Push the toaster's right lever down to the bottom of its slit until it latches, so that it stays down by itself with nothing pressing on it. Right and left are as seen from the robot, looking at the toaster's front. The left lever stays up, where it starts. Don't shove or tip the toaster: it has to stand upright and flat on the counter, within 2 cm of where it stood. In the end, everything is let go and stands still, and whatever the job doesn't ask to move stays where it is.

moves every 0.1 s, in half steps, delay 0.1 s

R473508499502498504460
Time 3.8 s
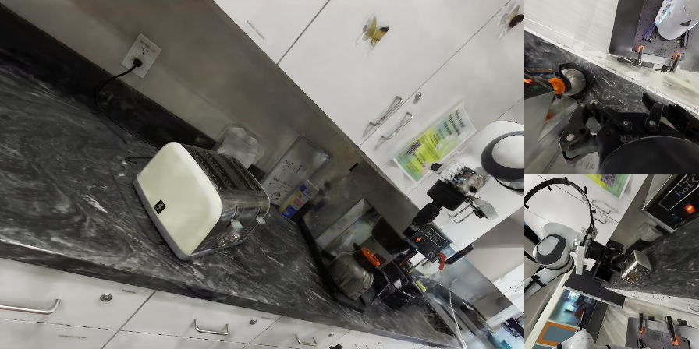C516 R646514393518598501430514430089e668429279

R445516498502498505460
R403530497503496512460
R371542496505494515460
R356550496505494517460
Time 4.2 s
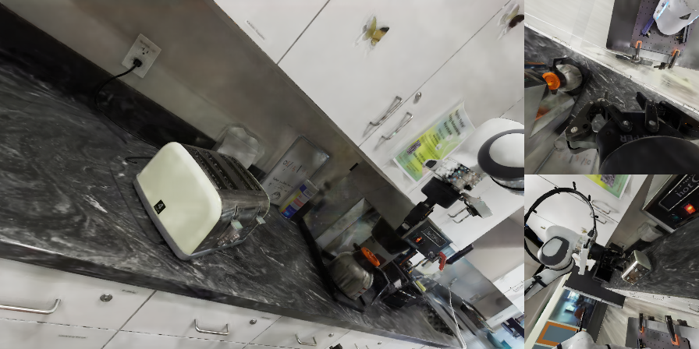C516 R632518393513599504432512427052e668429281

R352556496505494517460
R352560498505496517460
R356562501505496517462
R359566503505496517472
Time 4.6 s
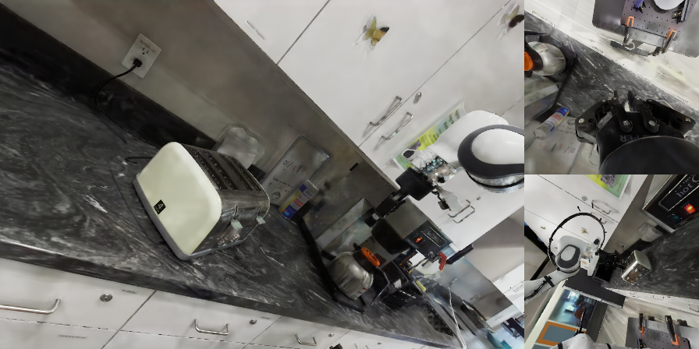C516 R612526392505600508435509425019e665427286

R360570505505494517482
R362574509504494518491
R363578511504496518500
R366584514504496518500
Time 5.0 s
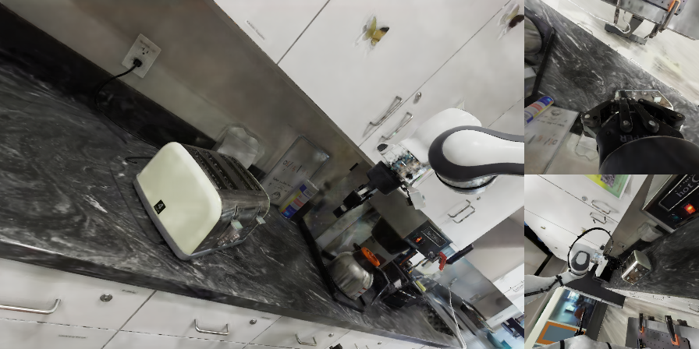C516 R591536393495599511437505422000e658426295

R369590515505496517500
R381588518505496515500
R391584520504496514500
R411568522503496512500
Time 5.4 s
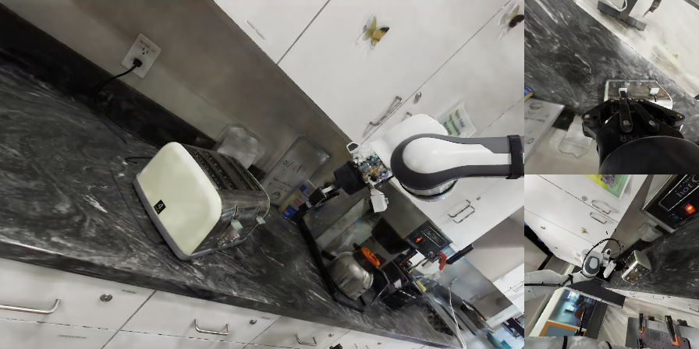C516 R571551394485598514439502421000e646427307

R427554524502496510500
R448536521501496508500
R462524519501496506500
R476512515
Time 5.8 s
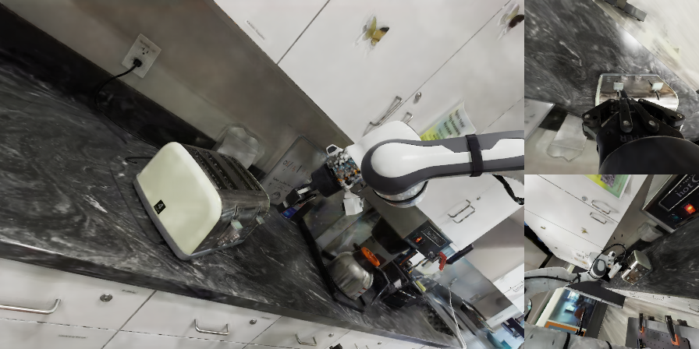C516 R565557395482597514439501421000e639428312

R483502510
R486498508
R489496505
R489496505
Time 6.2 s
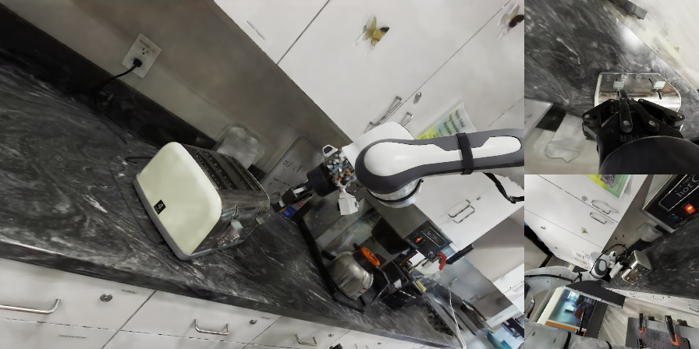C516 R564558396482597515439500420000e638429314

R491498504
R491498504
R495500504
hold
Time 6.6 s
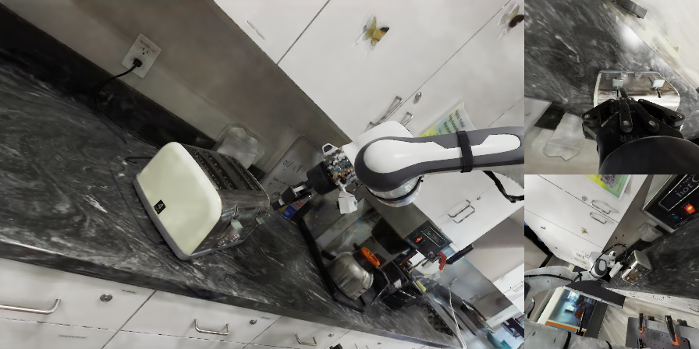C516 R563557396480597514440500420000e638429314

hold
hold
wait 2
R508520503
R513542505
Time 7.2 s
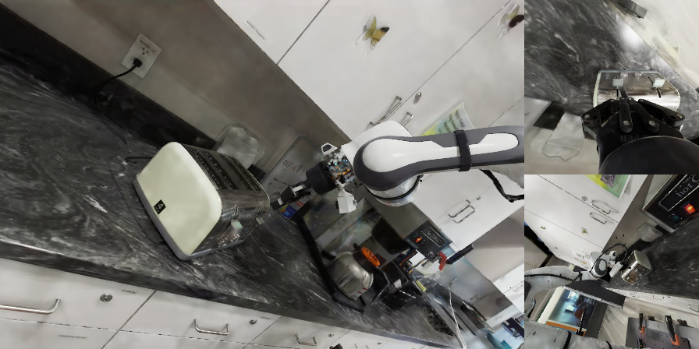C516 R562558397480597514441500420000e636430315

R513560505
R513570501
R510570498
R507566497
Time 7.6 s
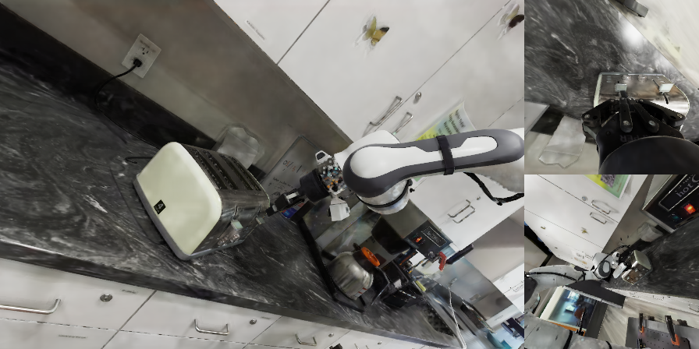C516 R564566398480597514440500420000e633431319

R505564498
R505562498
R506564495
R506566495
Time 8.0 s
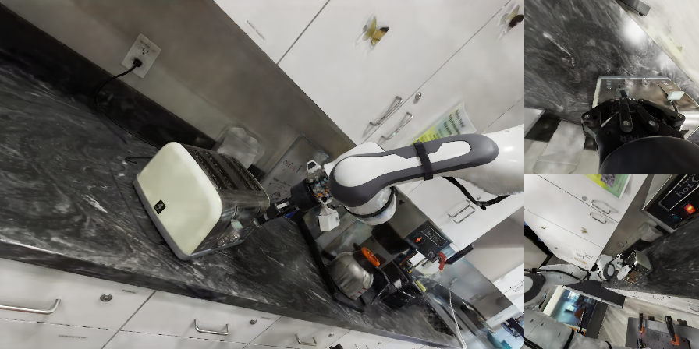C516 R563574398479597515440500420000e629434323

R508558494
R508554494
R508554494
R508550494
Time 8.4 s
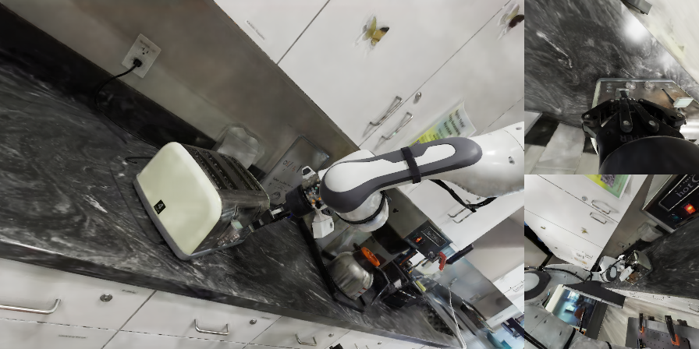C516 R563578398479597515440500420000e626436326

R508552494
R508552494
R508550494
R508548494
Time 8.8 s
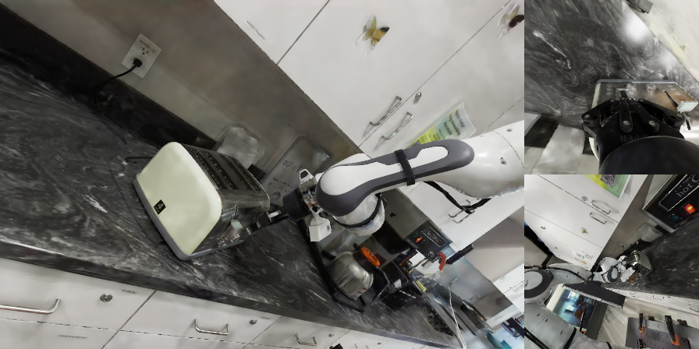C516 R563581398479596516440500420000e625437327

R508548494
R508546494
R508544494
R508540494
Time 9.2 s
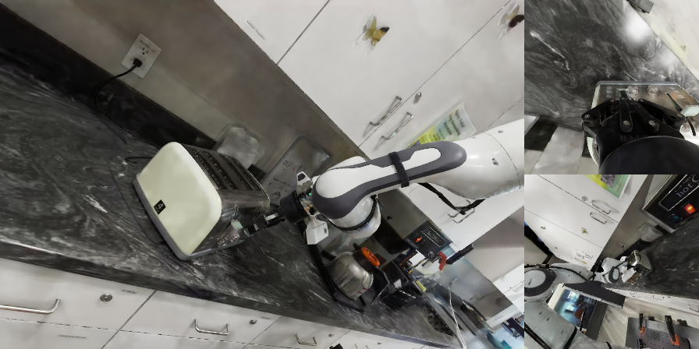C516 R563583398479596516440500420000e624438329

R508538494
R508536494
R508536494
R508536494
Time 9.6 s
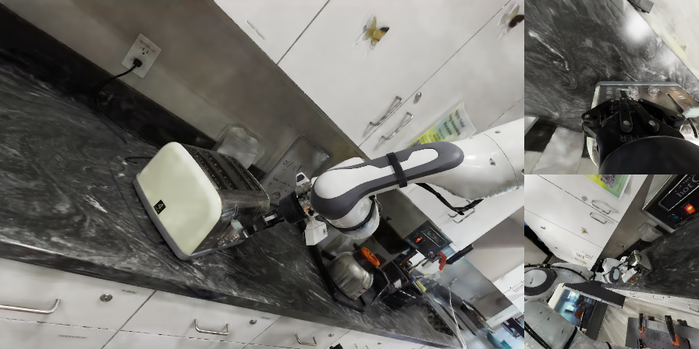C516 R563583398479596516440500420000e625437328

R508536494
R508536494
R508536494
R508536494
R508536494
R508536494
R508536494
R508536494
R508536494
R508536494
R509502491
R513466490
R521426484496498495540
R531388475496498495540
R540368467497500497540
R546360456498502496540
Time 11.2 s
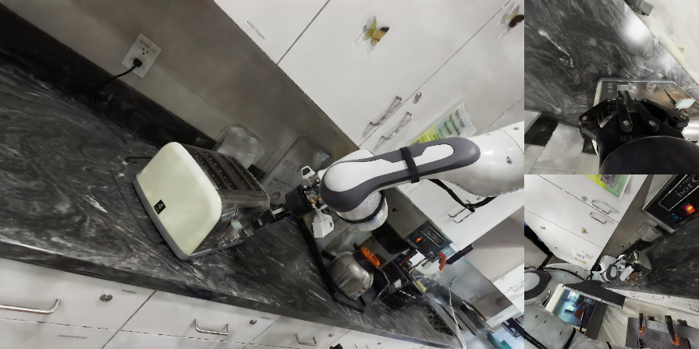C516 R564573399479597515442500419021e630434323

R546382451498504496540
R543406450497504497540
R536444458497504497540
R528472465497504497540
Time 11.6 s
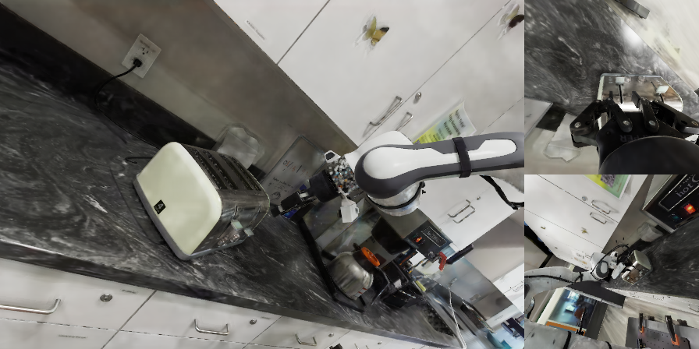C516 R568557396479597515442500419061e639429313

R523490472498504496531
R518496477498502496522
R517496479498502496514
R513494481498502496505
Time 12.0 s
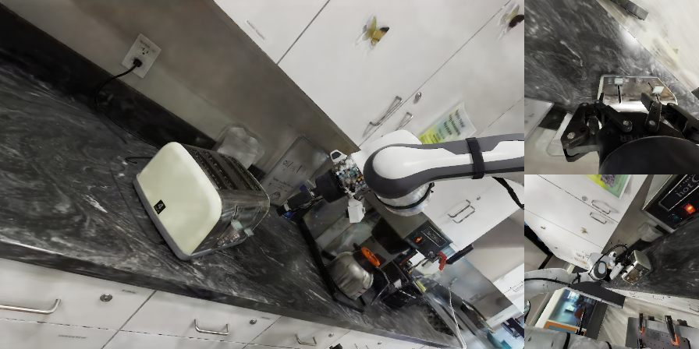C516 R569557394480597515442500419088e642428310

R512492484
R510492487
R506494493
R503498497
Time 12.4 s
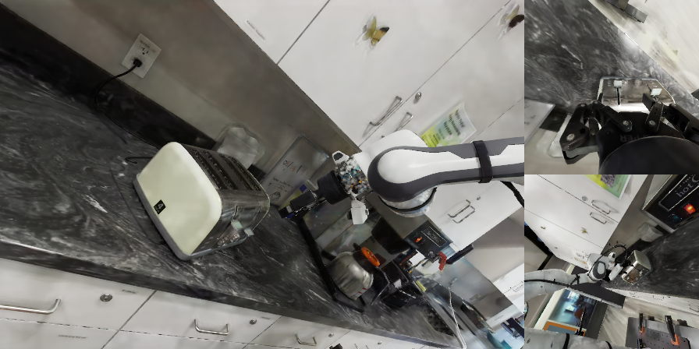C516 R571556393481597514441500419088e643427309

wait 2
R499502503
R497502503
R497502503
R497502503
R497502503
R497502503
R497502503
R497502503
R497502503
R497502503
R497502503
R497502503
hold
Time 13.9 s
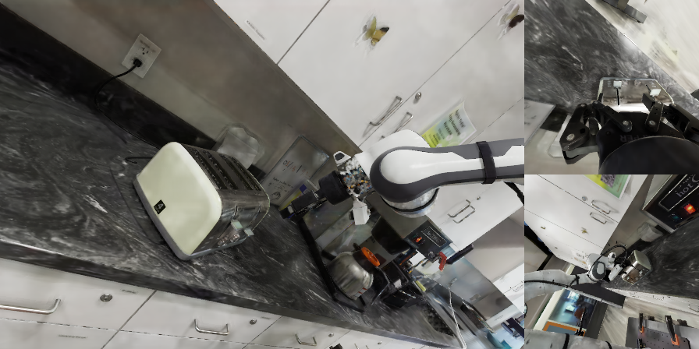C516 R571556392481597514441500419088e643427309

hold
hold
hold
hold
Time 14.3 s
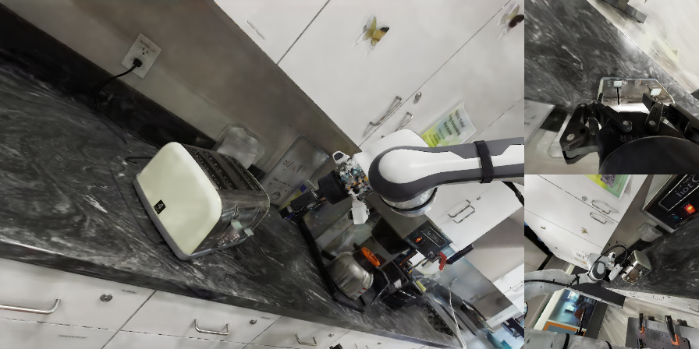C516 R571556393481597514441500419088e643427309

done
